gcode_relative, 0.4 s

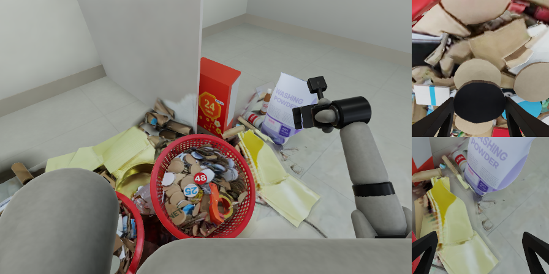R 591 -284 477, 75 -13 -65, 2 -98 22, 89. L 374 479 204, 2 -1 -100, -62 -79 -1, 52. Base. Camera 65 60 914, 70 0 -72, 0 -100 0

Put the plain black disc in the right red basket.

T1 G91 G1 X0.0 Y0.0 Z0.0 A0.0 B0.0 C0.0 S88.5
T2 G91 G1 X-3.1 Y1.9 Z0.2 A-0.3 B0.3 C0.6 S45.5
